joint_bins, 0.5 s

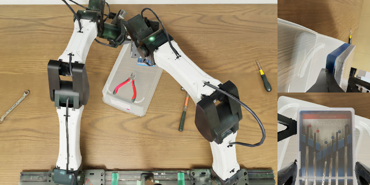R joints 35 124 109 -51 17 36, 457 -2 133, 48 -2 -88, -9 -100 -2, 69. L joints -8 145 128 -55 58 -19, 514 41 114, 4 -86 -51, 1 -51 86, 0. Camera 26 35 898, 32 -1 -95, -1 -100 0

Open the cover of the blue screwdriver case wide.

125 124 121 134 121 129 171 128 128 128 128 128 128 0
